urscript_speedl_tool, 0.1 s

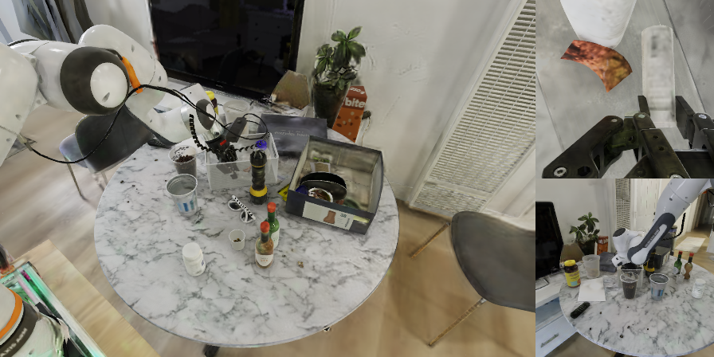R -108 734 780, 39 91 -16, -18 -9 -98, 29. Camera 762, 1 70 72, 100 -2 0

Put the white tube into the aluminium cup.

speedl(in_tool([0.016, 0.026, -0.082, -0.10, 0.10, 0.03]), a=5)
rq_move(255)
